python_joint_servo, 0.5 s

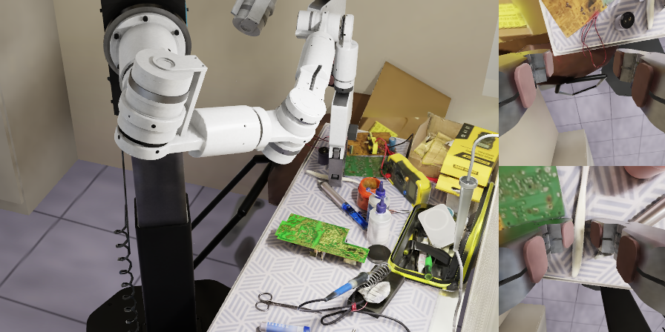R joints 162 -116 12 48 64 -93 -89, 467 22 9, 0 0 -100, -38 -93 0, 35. L joints -137 -92 136 -106 -46 133 -33, 463 233 155, 0 0 -100, -64 -77 0, 101. Torso joints 362. Base. Camera 8 -1626 1310, 11 80 -60, 99 -13 0
right.servo_j([2.827, -2.017, 0.214, 0.843, 1.122, -1.625, -1.546])
right.gripper.move(0.035)
left.servo_j([-2.398, -1.605, 2.376, -1.846, -0.801, 2.327, -0.579])
left.gripper.move(0.101)
torso.move(0.362)
base.move(0.000, 0.000, 0.000)

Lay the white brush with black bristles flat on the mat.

right.servo_j([2.824, -2.018, 0.211, 0.840, 1.121, -1.622, -1.546])
